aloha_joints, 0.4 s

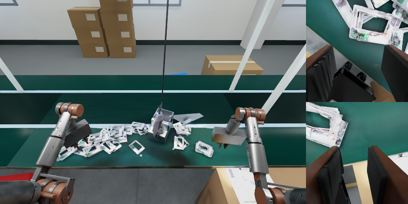R joints -72 86 111 -93 -5 107 0, 618 -398 128, 7 -8 -99, -18 -98 6, 23. L joints -114 -97 85 -87 7 109 -53, 621 406 131, 0 0 -100, 71 -71 0, 44. Torso joints 581. Base. Camera 153 1 865, 75 0 -66, 0 -100 0
[-1.987, -1.694, 1.478, -1.514, 0.126, 1.910, -0.919, 0.61, -1.261, 1.499, 1.929, -1.628, -0.081, 1.863, 0.003, 0.32, 0.581, 0.000, 0.000, 0.000]

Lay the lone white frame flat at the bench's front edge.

[-1.987, -1.694, 1.479, -1.514, 0.126, 1.910, -0.919, 0.61, -1.261, 1.499, 1.929, -1.628, -0.081, 1.863, 0.003, 0.32, 0.581, 0.019, -0.002, 0.000]
